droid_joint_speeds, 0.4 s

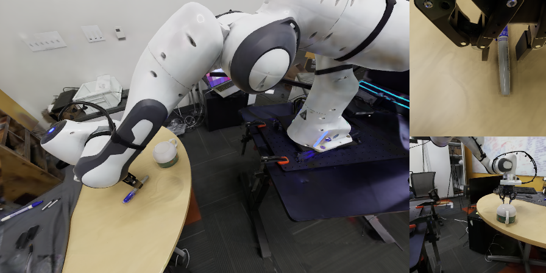R joints 12 72 -7 -56 2 121 -48, 739 75 42, -9 -10 -99, 81 -58 -1, 42. Camera 422 375 558, 1 -71 -70, -99 9 -10

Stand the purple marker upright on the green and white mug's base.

[-0.01, 0.12, 0.00, 0.11, 0.00, 0.01, 0.00, 0.52]
